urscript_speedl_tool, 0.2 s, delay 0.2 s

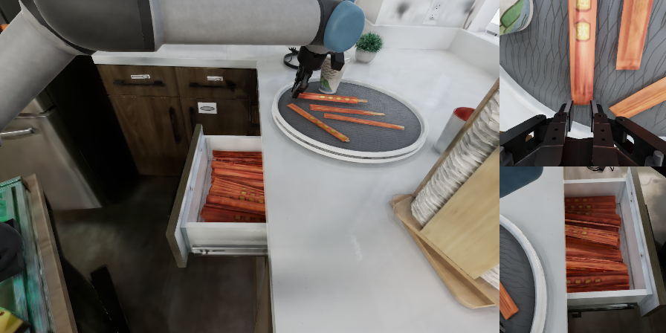R 159 351 729, -16 95 26, -14 24 -96, 20. Camera 407, 2 69 73, 100 -3 0

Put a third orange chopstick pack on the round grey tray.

speedl(in_tool([-0.002, -0.001, -0.034, 0.00, 0.01, 0.01]), a=5)
rq_move(151)
